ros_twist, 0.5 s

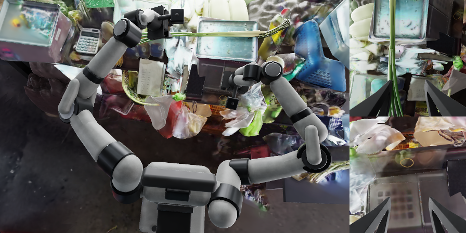R 417 -184 150, 17 2 -98, 11 99 4, 49. L 536 81 324, 33 -50 -80, -94 -10 -33, 43. Camera -43 12 1027, 33 2 -94, 10 -100 1

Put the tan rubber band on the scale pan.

right_twist: {linear: {x: 0.025, y: 0.001, z: -0.099}, angular: {x: -0.02, y: 0.20, z: 0.04}}
right_gripper: {position: 0.049}
left_twist: {linear: {x: 0.000, y: -0.001, z: -0.001}, angular: {x: 0.00, y: 0.00, z: 0.00}}
left_gripper: {position: 0.044}
